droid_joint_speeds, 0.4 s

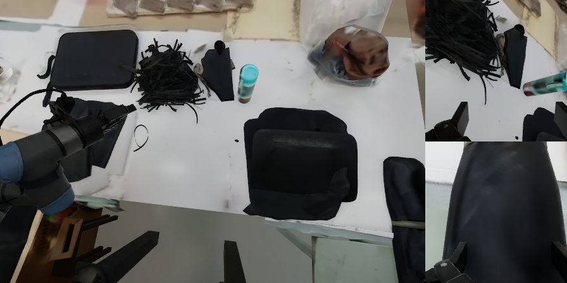R joints -162 -131 -84 -47 122 -76, 233 -995 51, 54 5 -84, 10 -99 0, 87. L joints -84 -96 -110 -20 63 -35, 660 123 316, 66 -38 -64, 23 -72 66, 88. Camera 467 -195 870, 22 7 -97, 11 -99 -4

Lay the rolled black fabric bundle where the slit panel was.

[-0.02, 0.00, -0.01, -0.01, 0.00, -0.03, 0.00, 0.00, 0.00, 0.00, 0.00, 0.00, 0.00, 0.00]
